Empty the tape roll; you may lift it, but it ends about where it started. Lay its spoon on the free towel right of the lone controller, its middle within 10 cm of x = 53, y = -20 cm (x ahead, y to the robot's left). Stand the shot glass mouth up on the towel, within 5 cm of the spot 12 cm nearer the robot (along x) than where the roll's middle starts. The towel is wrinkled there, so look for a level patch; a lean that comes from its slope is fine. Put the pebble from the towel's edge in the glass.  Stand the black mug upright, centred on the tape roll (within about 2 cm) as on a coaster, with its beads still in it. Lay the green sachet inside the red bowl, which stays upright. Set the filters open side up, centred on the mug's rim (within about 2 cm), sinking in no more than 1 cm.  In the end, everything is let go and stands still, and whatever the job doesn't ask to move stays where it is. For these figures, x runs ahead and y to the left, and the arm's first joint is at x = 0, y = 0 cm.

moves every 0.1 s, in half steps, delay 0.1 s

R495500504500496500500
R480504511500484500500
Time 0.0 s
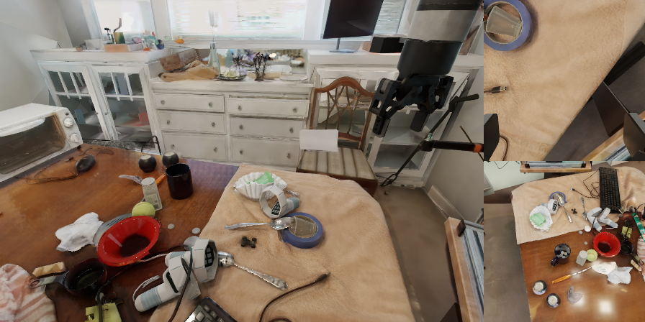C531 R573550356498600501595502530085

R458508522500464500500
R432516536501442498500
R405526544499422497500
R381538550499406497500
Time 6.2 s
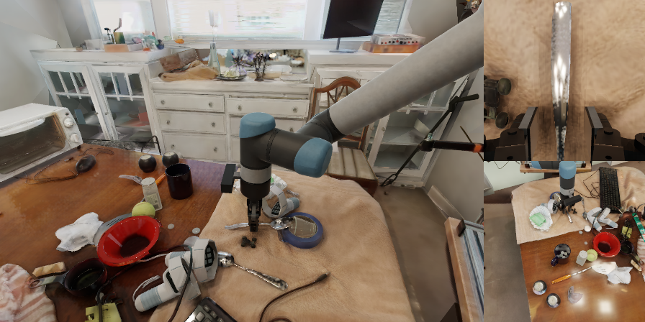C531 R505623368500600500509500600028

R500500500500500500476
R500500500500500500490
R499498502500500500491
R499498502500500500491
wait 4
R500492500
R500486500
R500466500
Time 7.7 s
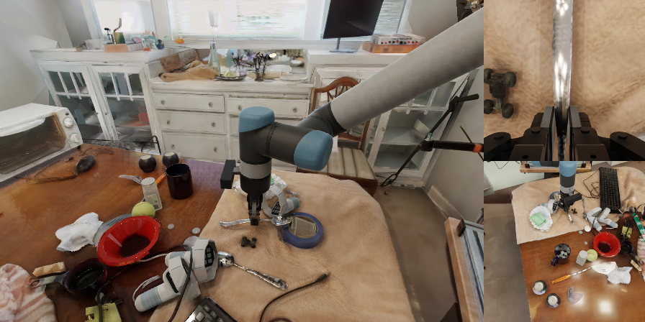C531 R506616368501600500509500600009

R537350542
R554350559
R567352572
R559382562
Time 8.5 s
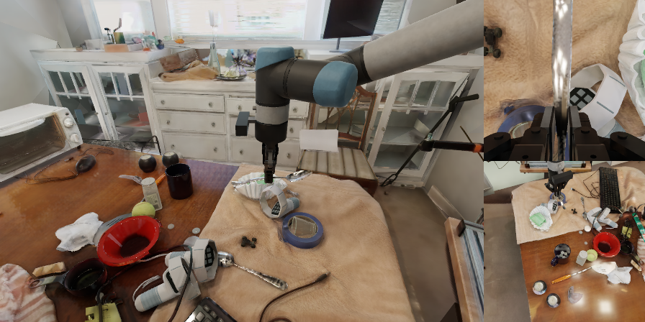C531 R515590378501600500508500600009

R505488506
R504490505
R502492504
R502494504
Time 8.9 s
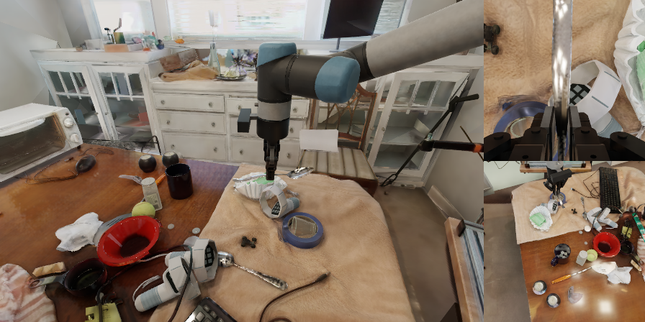C531 R516589379501600500508500600009

R501496503
hold
hold
hold
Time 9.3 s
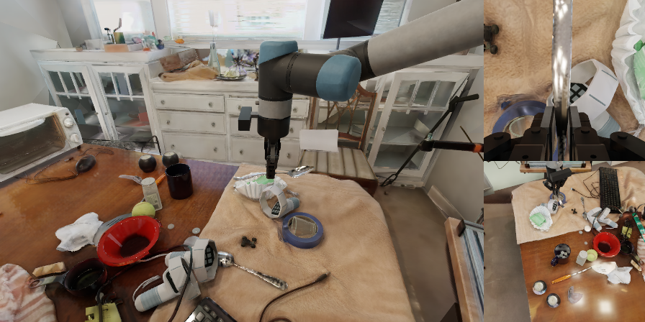C531 R516588380500600500509500600009

hold
R512514525501502503491
R548548586500508507491
R607594663499516512491
R602590649498516511491
R656624694500520514491
R627598644500516510491
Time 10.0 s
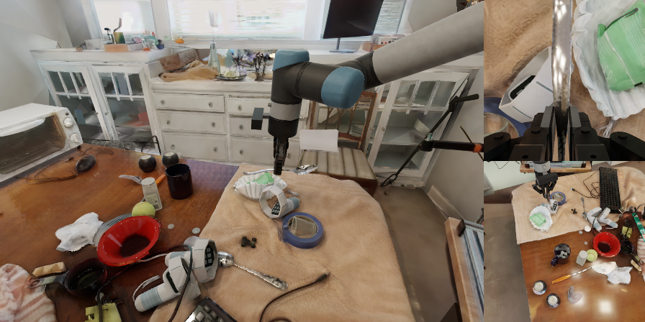C531 R526596397496600500514500599009

R671616665501520513491
R635590618502516508491
R658596623502516511491
R642584597502514508491
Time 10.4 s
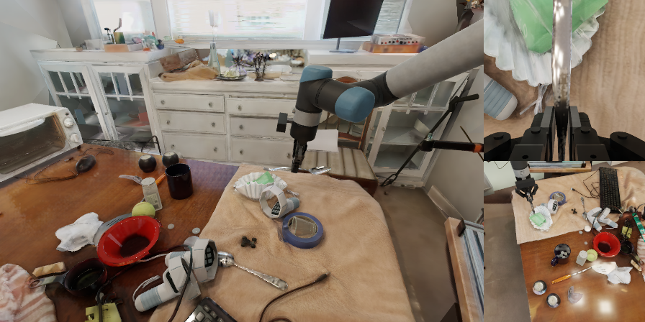C531 R544608415491600502522500598009

R608564569501510506491
R573546542499508504491
R541530518
R520520506
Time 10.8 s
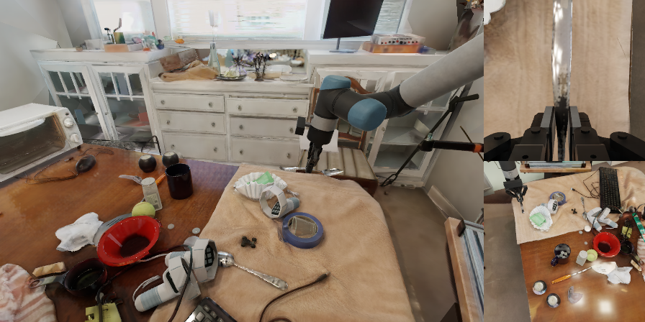C531 R556614424488599504526499597009

R510514500
R505512496
R502508497
R501506496
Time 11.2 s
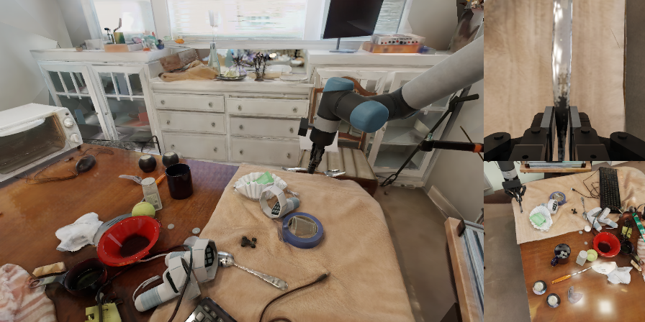C531 R557615424488599504527500596009

R499504497
hold
hold
hold
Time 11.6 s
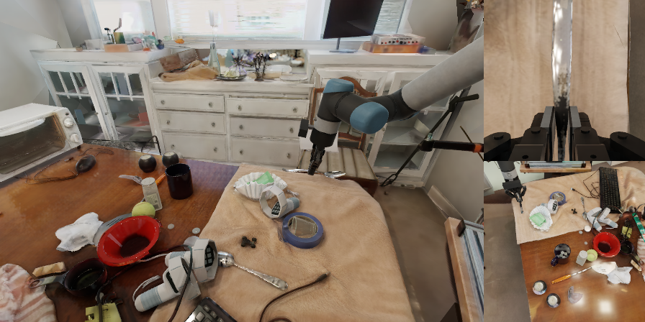C531 R557616424488599503527500596009

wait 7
R499506502
R499516502
R499526502
R500534500
R501538498
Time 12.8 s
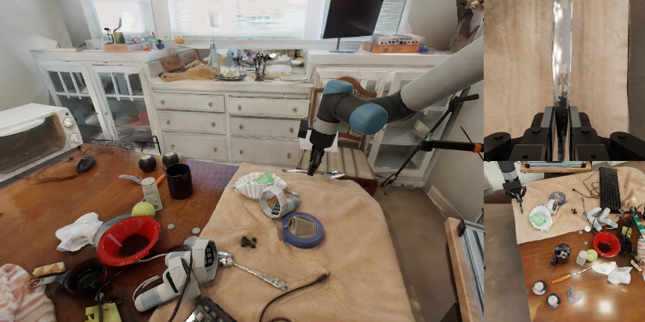C531 R557618424488599503526500596009

R501540498
R502540497
R502538497
R502532497
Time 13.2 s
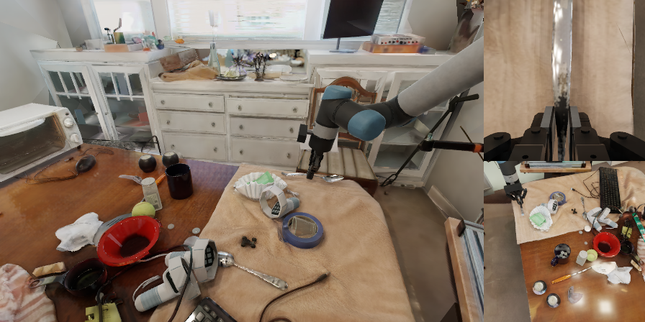C531 R557622424488599503526500596009

R502528497
R502520497500500500519
R502514497500500500519
R502510497500500500519
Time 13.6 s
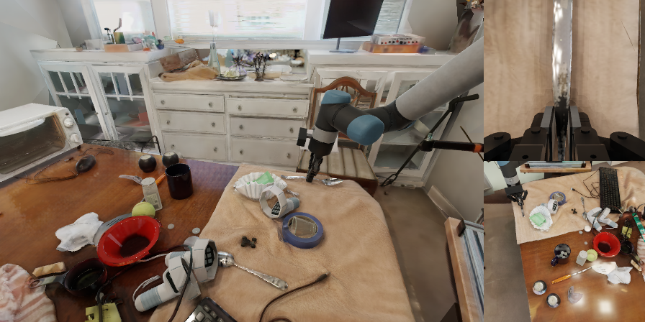C531 R557624424488599504526500596009

R501508498498500499519
R501506498498500499516
R501506498
hold
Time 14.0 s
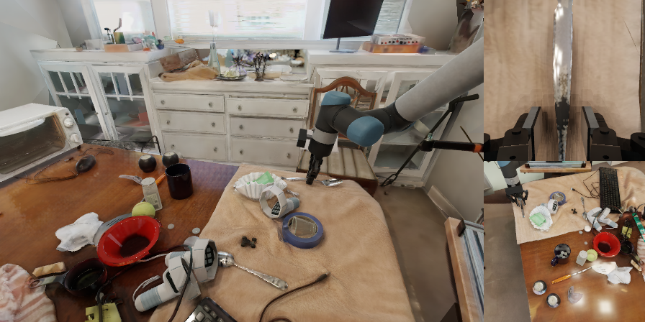C531 R557625424488599503526500596028

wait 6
R500492500
R500486500
R500466500
R500446500
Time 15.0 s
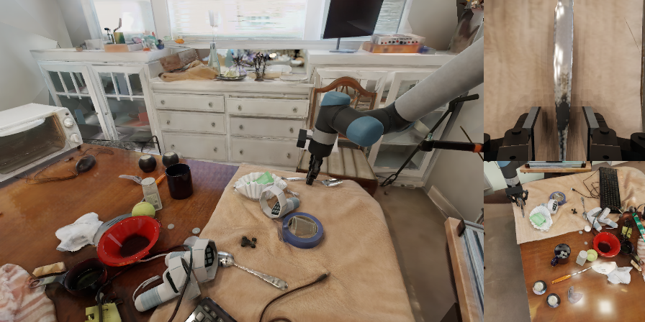C531 R557625424488599503526500596028

R500416500502500501492
R499390502502500501492
R499372502502500501492
R498360503
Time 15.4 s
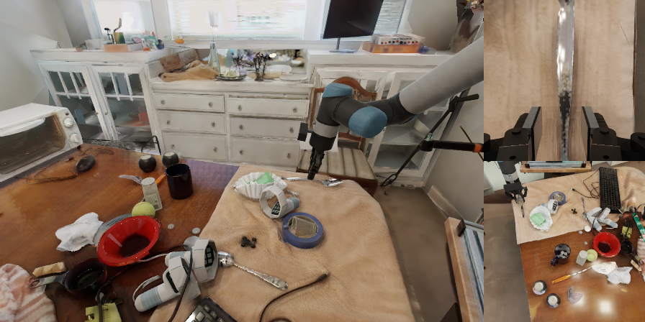C531 R557616423488599502526501596024

R498354503
R499352502
R499376502
R499404502
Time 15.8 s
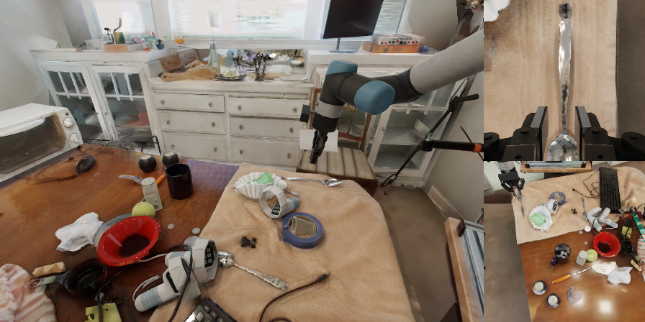C531 R557600423489599502526501596020

R499434502
R499458502
R499474502
R499482502
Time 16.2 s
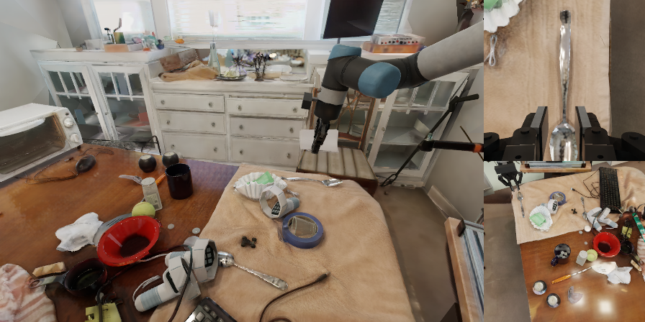C531 R557593423489599502526501596020

R499486502
R499490502
R499492502
hold
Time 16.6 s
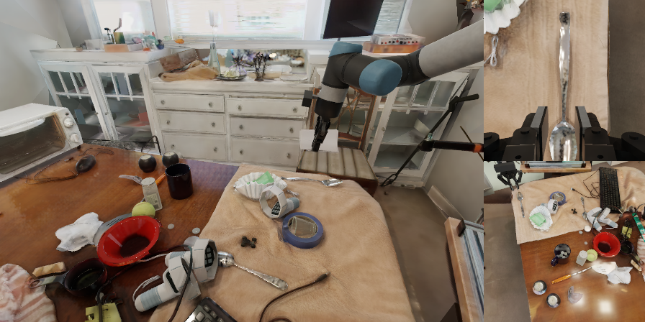C531 R557592423488599503526500596020

hold
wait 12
R498504496499496497500
R487510487496486492500
R473518469490472486500
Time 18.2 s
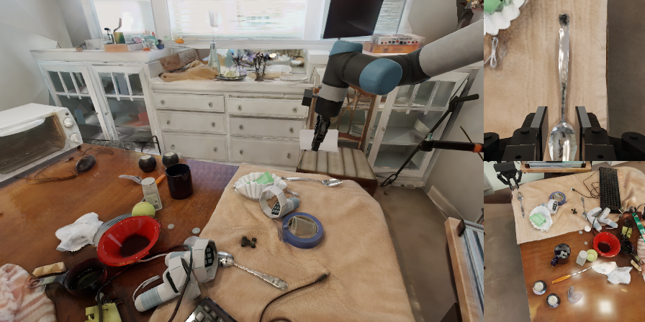C531 R557591424488599503526500597020

R454526450481456478500
R437532428474438468500
R424536405467420460500
R416536385459402453500
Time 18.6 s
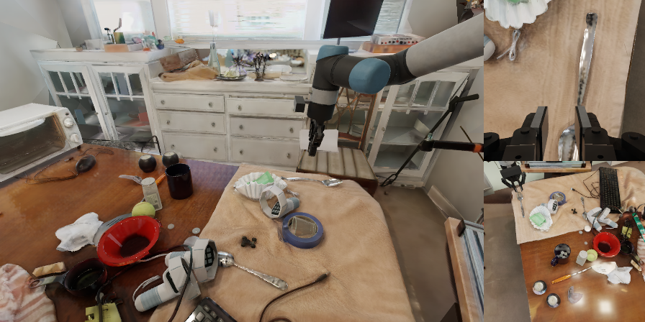C531 R553595418497600495510505599020

R412534367454390450500
R413526354448378445500
R416518343442372443500
R422508338438370441500
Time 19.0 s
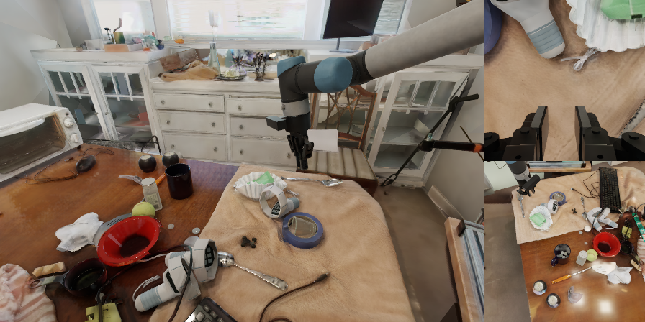C531 R541600401527594480466529589020

R428498339436370442500
R434488344436376442500
R441480356436384444500
R446476369441394448500
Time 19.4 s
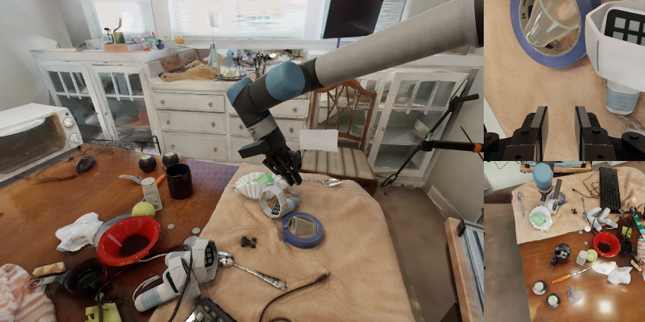C531 R533600382559578480438560551020

R454474386448408452500
R461476408457426461500
R471482432469446471500
R482486456479466481500
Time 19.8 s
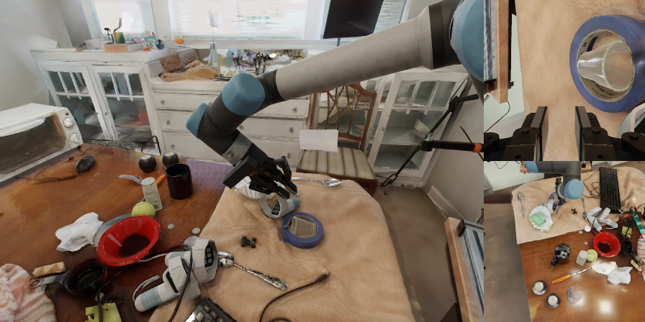C531 R528597369578562491440579513020

R488492475489480488500
R495494487495490494500
R497496493498494496500
R498498496
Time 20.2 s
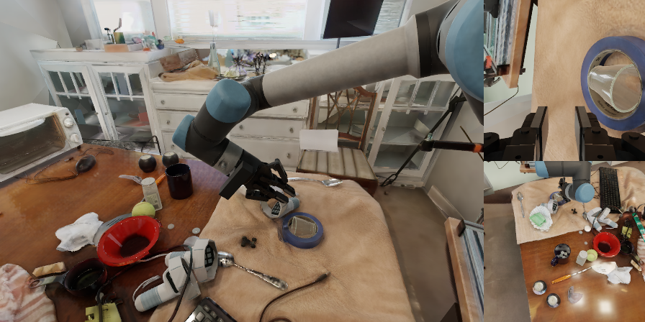C531 R527596366582558494443582504020

hold
hold
hold
hold
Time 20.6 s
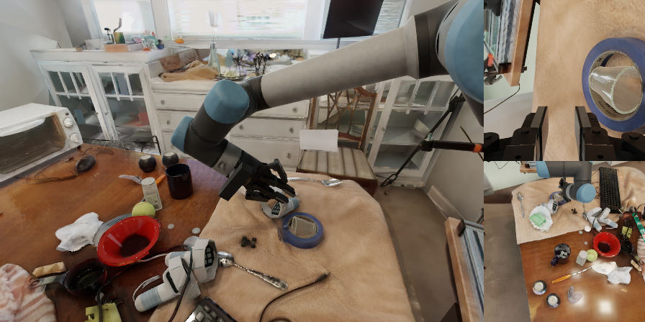C531 R526596366582557495443582504020

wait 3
R494510501
R489518502
R484528502
R482534502
R484538502
R487542501500502500500
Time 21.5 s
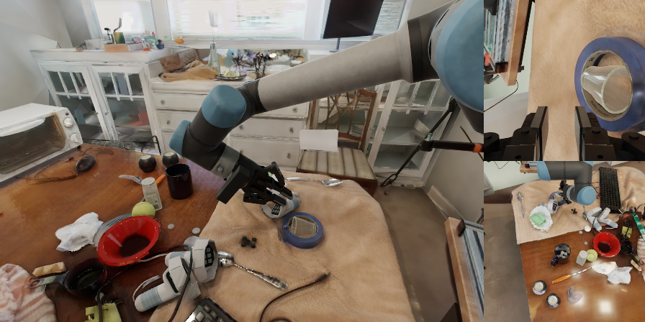C531 R525599366582557495443582504020

R493544500
R496544499
R503544499
R508544498
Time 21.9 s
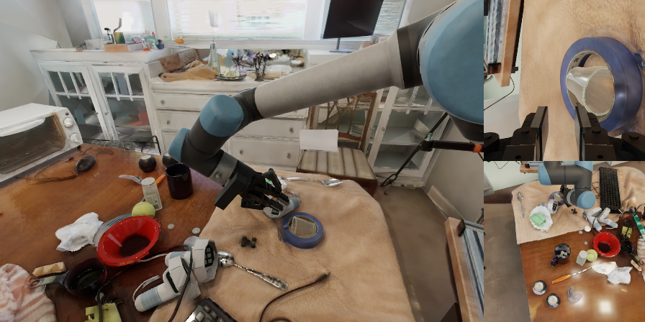C531 R523604366582557495443582504020

R517542497500502500500
R524540497
R528538498
R533536498
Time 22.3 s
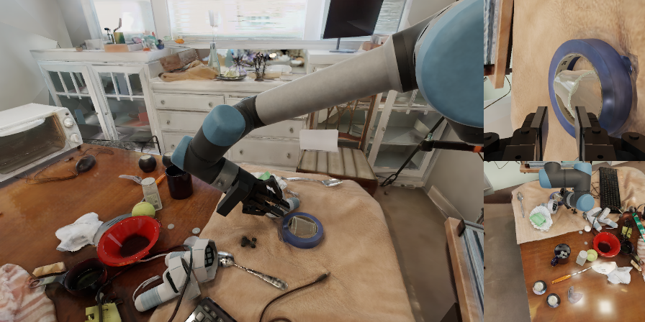C531 R525609366582557494443582504020

R534530499
R537526499
R539524500
R539522500
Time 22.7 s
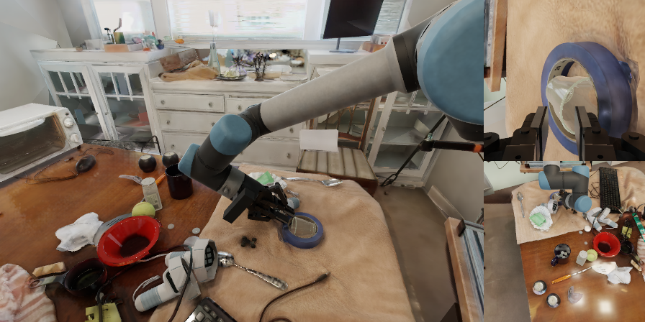C531 R529614365582557494443582504020

R536520500
R533516501
R528512502
R522508503
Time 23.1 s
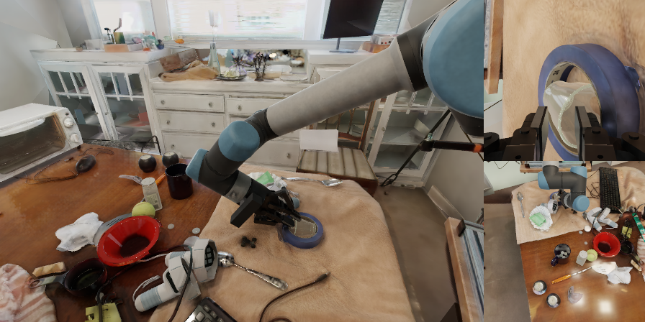C531 R533616365582557494443582504020

R515504503
R511500502
R508498503501502503480
R505496503501502503480
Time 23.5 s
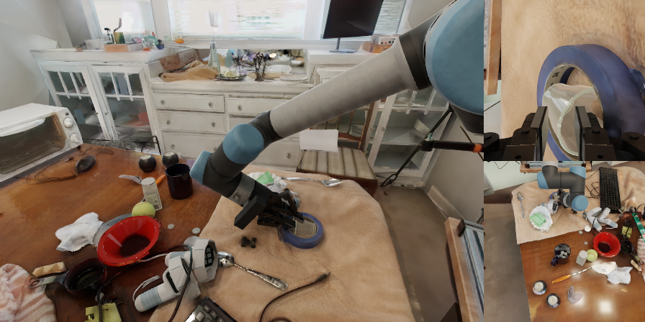C531 R534617365582557494443582504020

R503496502502502501480
R502496501
R500498500500502500488
R500500500500500500490
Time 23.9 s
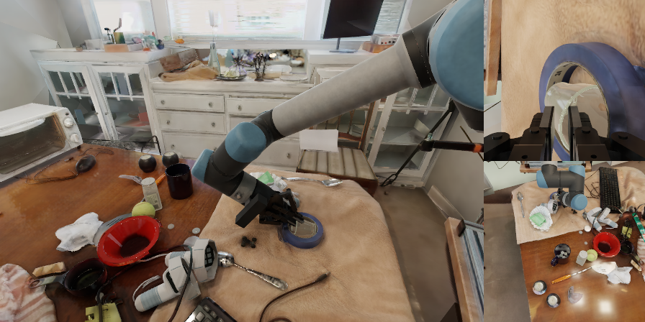C531 R535617365582557494443582505010

R500500500500500500490
R498502499500500500490
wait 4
R506492499
R511484498
R511468498
R511456498
R507430500
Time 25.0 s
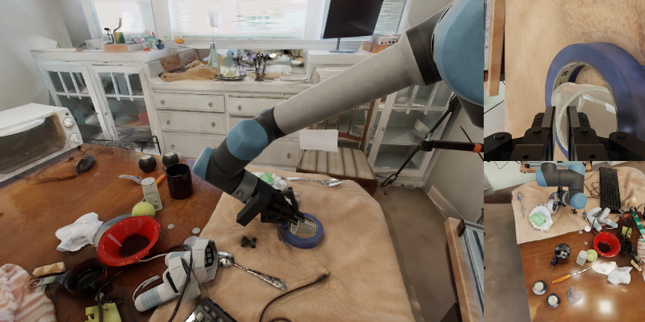C531 R536615365582558494443582505007

R506408499500500500493
R511390495500500500493
R516378491500500500493
R528376483
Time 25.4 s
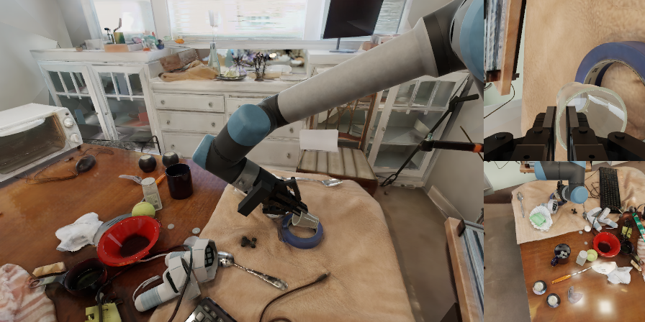C531 R537604365582557493443582505007

R541378475
R540402477
R533426479
R525452485
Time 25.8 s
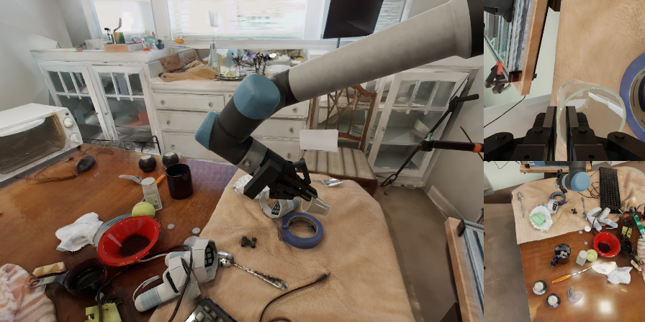C531 R541591362581558493443582505007

R516472491
R509484494
R505492496
R504496498
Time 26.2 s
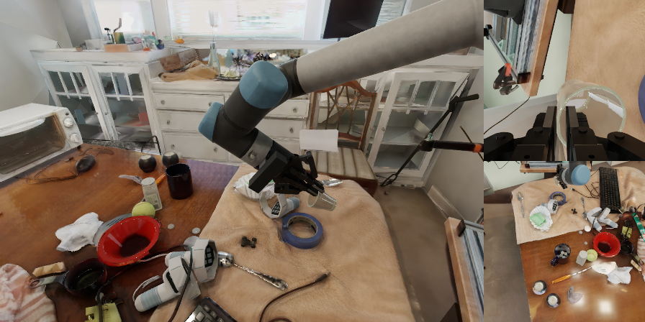C531 R543587361581558493443582505007

hold
hold
hold
hold
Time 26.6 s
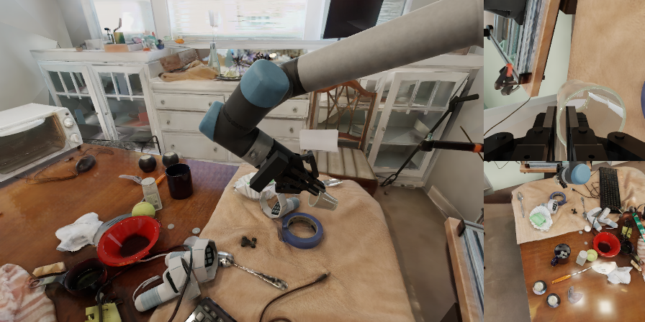C531 R543587361582558493443582505007

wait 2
R500504500504504501493
R500508500512508503493
R503514499520514506493
R506518499529520510493
R508524496537528513493
R511528495545534516493
